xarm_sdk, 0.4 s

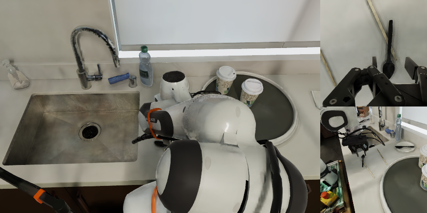R 315 -28 65, 0 -1 -100, -93 36 0, 54. Camera -241 36 913, 65 -2 -76, -4 -100 0
arm.set_servo_cartesian([314.9, -27.6, 65.0, -179.8, -0.7, -111.0])
arm.set_gripper_position(517)

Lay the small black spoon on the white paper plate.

arm.set_servo_cartesian([311.2, -24.9, 64.7, -179.9, 0.2, -110.1])
arm.set_gripper_position(519)
